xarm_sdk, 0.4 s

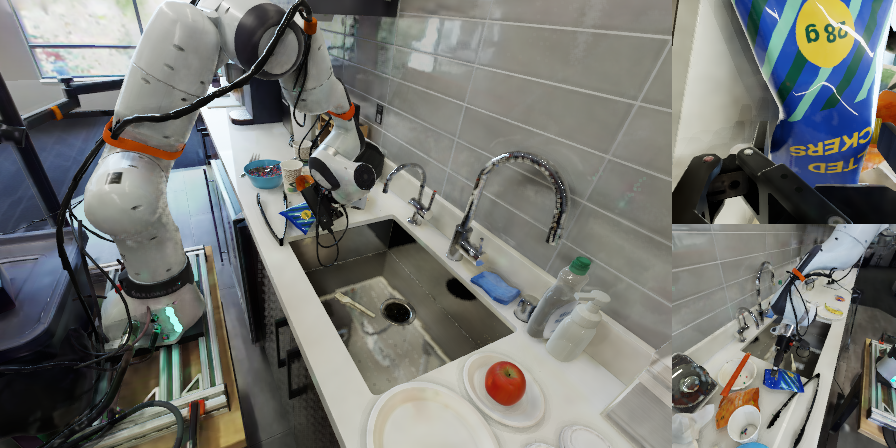R 470 303 221, -7 75 -66, -31 61 72, 80. Camera 120 -614 810, 34 75 -56, 92 -38 5
arm.set_servo_cartesian([470.0, 303.5, 220.8, 132.4, 11.1, -164.8])
arm.set_gripper_position(769)

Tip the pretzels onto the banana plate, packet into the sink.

arm.set_servo_cartesian([469.0, 303.0, 222.6, 132.4, 11.1, -164.7])
arm.set_gripper_position(612)
